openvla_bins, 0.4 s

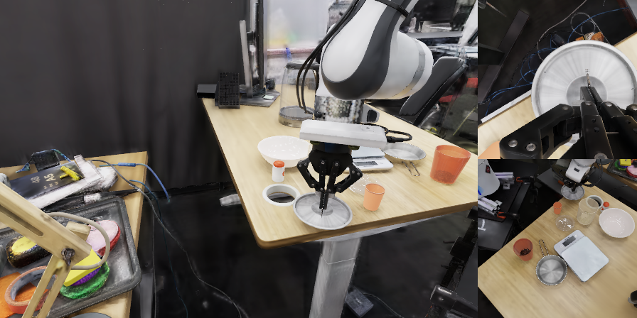R 177 91 574, -6 96 27, -95 -14 28, 4. Camera 411, -2 -88 -48

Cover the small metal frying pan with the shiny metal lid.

170 73 124 133 84 108 0
